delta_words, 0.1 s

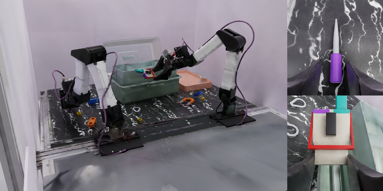R 59 406 1346, -94 18 -30, -35 -54 77, 49. L -419 558 1265, -42 33 85, 90 2 44, 41. Camera 583, 0 37 93, 100 0 0

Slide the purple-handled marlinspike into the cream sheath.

R right 0 tipaway 0 close 43 L right 4 down 5 near 2 tipright 1 close 41
